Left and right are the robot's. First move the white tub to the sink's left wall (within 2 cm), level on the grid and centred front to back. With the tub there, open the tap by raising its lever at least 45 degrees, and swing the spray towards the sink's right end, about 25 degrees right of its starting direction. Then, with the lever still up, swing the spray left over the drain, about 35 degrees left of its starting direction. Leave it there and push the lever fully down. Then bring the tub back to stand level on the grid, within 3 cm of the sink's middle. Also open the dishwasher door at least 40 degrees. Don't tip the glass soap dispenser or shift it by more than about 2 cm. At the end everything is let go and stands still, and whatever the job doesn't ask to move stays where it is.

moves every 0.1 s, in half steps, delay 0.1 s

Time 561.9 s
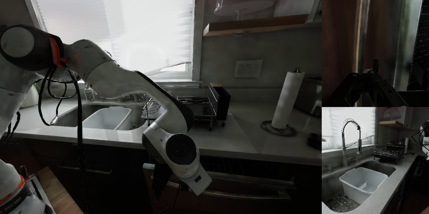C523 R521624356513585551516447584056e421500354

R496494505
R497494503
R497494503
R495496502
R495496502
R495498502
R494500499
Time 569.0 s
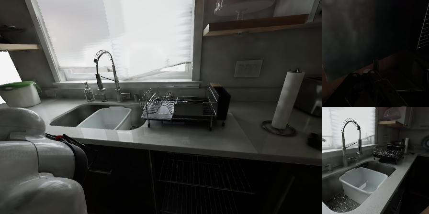C523 R495670232532583545517448584056e439541290

R503494493
R503496497
R504498502
R503498503
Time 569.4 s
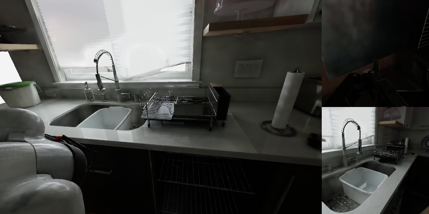C523 R495670230533583544516449584056e439542290

R503498503
R500498504
R500498504
R500498504
R498498504
R498498504
R498498504
R498498504
R498498504
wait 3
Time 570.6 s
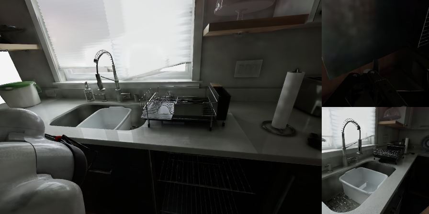C523 R495670230534583544517449584056e439541290

hold
hold
hold
hold
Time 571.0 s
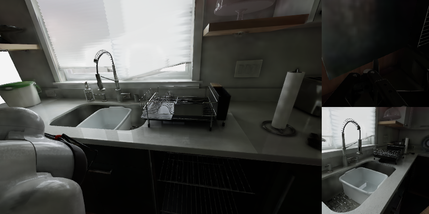C523 R495669231534583544517449584056e439541290

hold
hold
hold
hold
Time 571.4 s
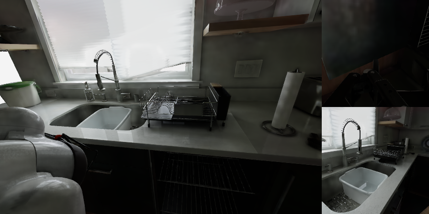C523 R495669231534583544517449584056e439541290

hold
hold
hold
hold
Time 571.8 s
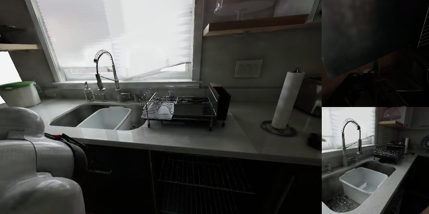C523 R495669231534583544517449584056e439541290

hold
hold
hold
hold
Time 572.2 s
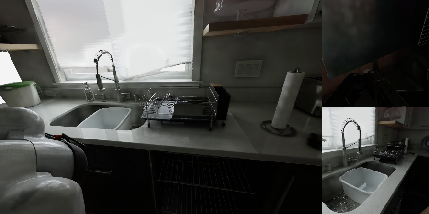C523 R495669231534583544517449584056e439541290

done
